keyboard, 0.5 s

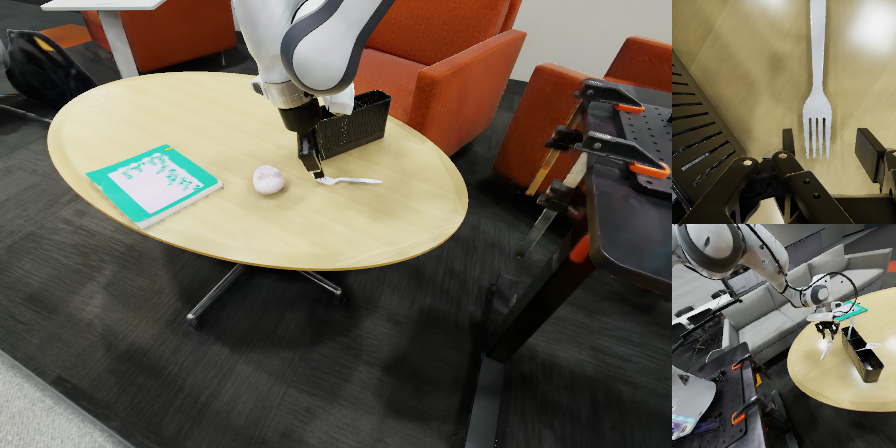R -23 404 593, 26 96 14, 2 13 -99, 50. Camera 454, 2 70 71, 100 -3 0

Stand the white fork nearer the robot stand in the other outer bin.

> d5 f17 w2
